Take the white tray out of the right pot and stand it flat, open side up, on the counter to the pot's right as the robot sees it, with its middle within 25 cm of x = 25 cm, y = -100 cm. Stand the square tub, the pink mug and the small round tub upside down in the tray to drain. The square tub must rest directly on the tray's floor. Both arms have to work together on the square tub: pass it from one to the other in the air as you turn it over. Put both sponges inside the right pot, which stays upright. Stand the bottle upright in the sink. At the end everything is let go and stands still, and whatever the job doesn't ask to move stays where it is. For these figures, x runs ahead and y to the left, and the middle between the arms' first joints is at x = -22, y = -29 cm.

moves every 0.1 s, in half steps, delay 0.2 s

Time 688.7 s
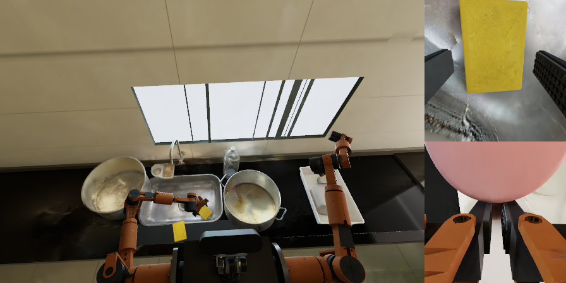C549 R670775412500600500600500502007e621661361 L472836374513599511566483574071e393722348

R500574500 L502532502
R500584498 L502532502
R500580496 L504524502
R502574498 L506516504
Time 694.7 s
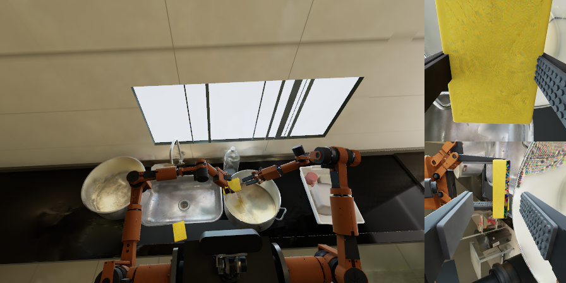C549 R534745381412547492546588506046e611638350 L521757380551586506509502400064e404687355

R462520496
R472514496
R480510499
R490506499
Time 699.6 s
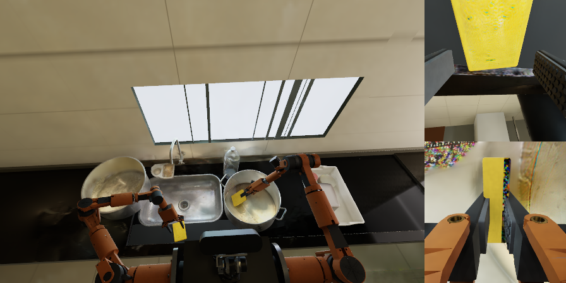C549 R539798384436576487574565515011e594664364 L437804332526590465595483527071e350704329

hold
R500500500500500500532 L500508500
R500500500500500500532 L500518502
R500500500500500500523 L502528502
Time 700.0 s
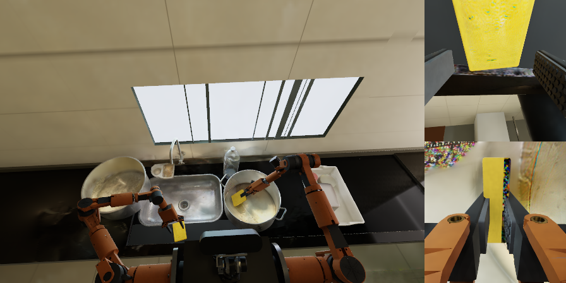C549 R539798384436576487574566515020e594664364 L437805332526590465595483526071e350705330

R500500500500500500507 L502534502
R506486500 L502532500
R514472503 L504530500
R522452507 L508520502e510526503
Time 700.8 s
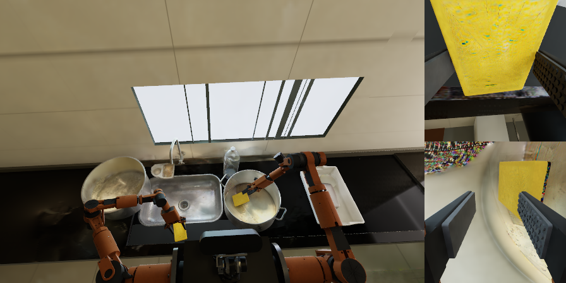C549 R545785385436575486574566515042e597654360 L439815333524590465595485527071e354711332

R532434508 L508512502495500516500
R526450505 L504510500497502514500
R518464505 L502508500497502512500
R510480503 L502504500498500506500
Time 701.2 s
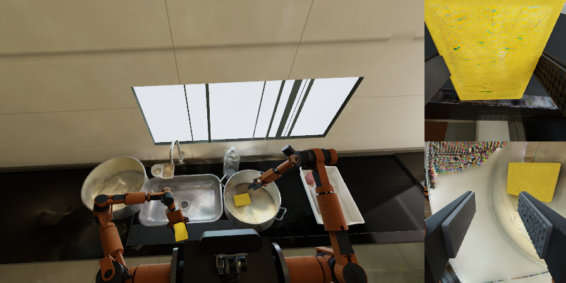C549 R552771387436575487574566516042e600645356 L441817333515591462596496527071e362712338

R504494500e510496497
hold
hold
hold
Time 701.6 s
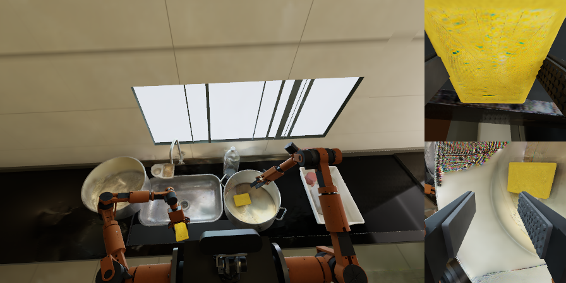C549 R554768387436575486574566516042e601642354 L441818333512591461596499527071e365711340

hold
R488482493500502504500 L500500500500500500488
R477462489502504508500 L500500500500500500488
R461436482501506514500 L500498500500500500490
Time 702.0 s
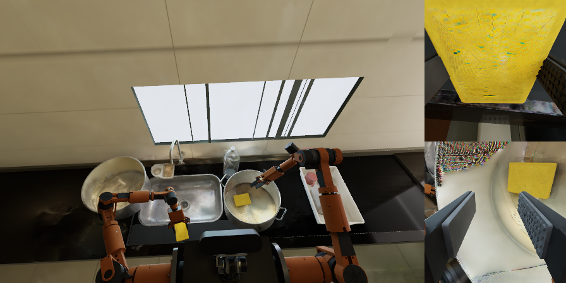C549 R553767386435575486573566515042e602640353 L441818333512591461596499527069e365711340

R449414473501510520500 L502498500500500500495
R446406471503510522500 L502490500500500500495
R447410473503510520500 L500480500500500500495
R459430480501508516500 L502464502502504500505
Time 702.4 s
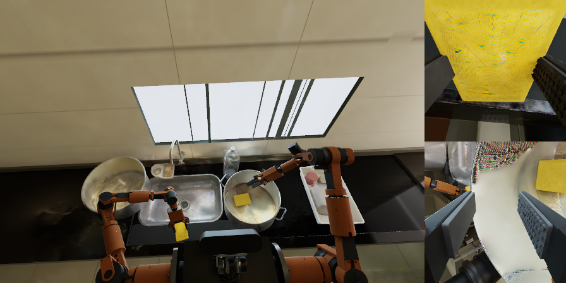C549 R543751381425566491565575511042e605632347 L440817334512591461596499528064e365710340

R471446484501506512500 L508452506
R486472493502502506500 L525440517504514496500
R496494498 L539434526508524492500
L558434539513536491500e548470531
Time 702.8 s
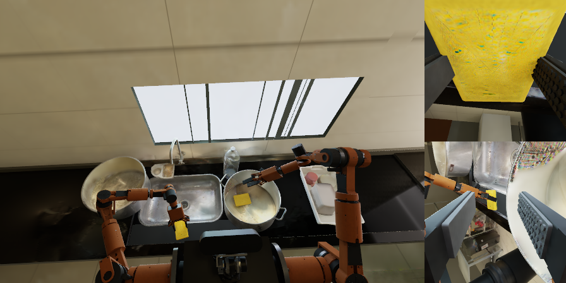C549 R537739377419559495558581509042e609626341 L443807336511592462597497522064e367706342

L573436550517546489500
L585438553519550487500
L585440553517550487500
L587438555517550487500
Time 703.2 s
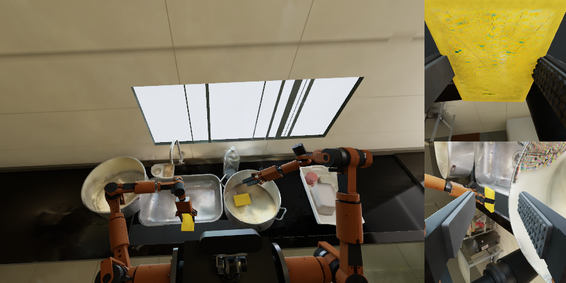C549 R537739377419559496558581509042e609625340 L458794345508595470599488488064e379698349

L587438555519550487500
L589440553521554487500
L591440551521554487500
L591442551523554489500
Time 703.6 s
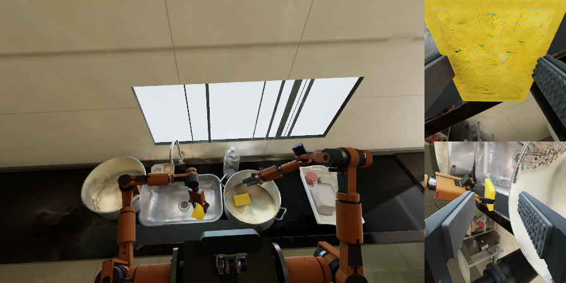C549 R537739377419559495558581510042e609625340 L477781357508598480584482448064e396691354

L593444549525558489500
L600446546527560487500
L598448541527560487500
L592452537525558489500
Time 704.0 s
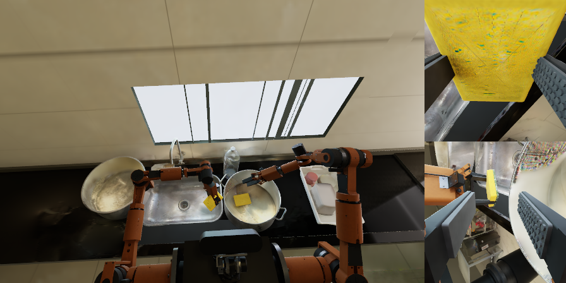C549 R537739377419559495558581510042e609625340 L497769368511599493551488415064e412684356

L586456535525552491500
L563468526518538493500
L545476519512528495500
L524486509506514496500
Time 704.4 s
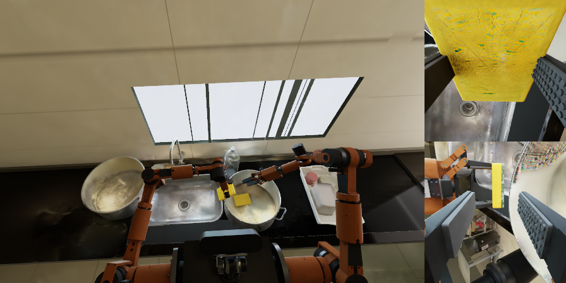C549 R537739377419559495558581510042e609625340 L515760375518598504513502401064e424681355

L506496502
hold
hold
hold
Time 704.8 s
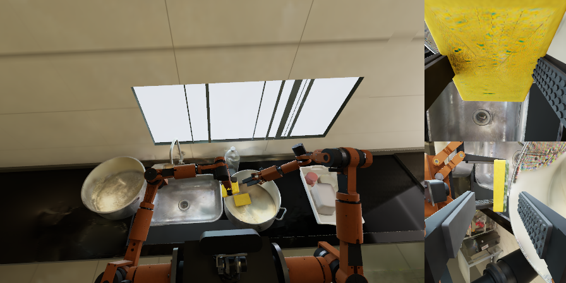C549 R537739377419559495558581510042e609626340 L518758377520598506508504400064e426680355

R492510502500502498505
R484518503500504498505
R472526502
R462534502
R458534500500502498500
R458532500
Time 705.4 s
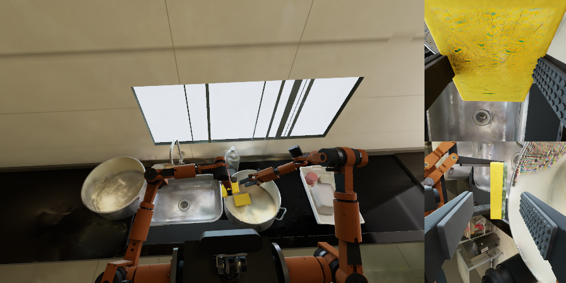C549 R531745378420559497559580509045e606628343 L518758377520598506508504400064e426680355

R468524498
R480518497
R488508499
R496502500
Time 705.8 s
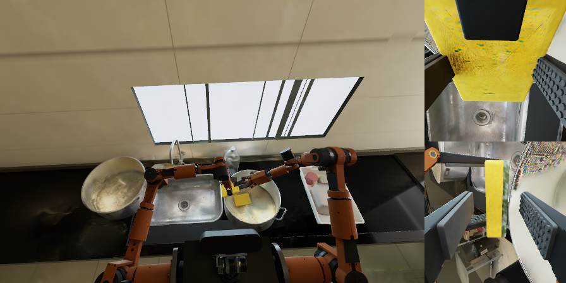C549 R524750378420560498560580508045e603631346 L518758377520598506508504400064e426680355

hold
hold
hold
R500500500498500500463 L500500500500500500514
R500498500500500500463 L500500500500500500509
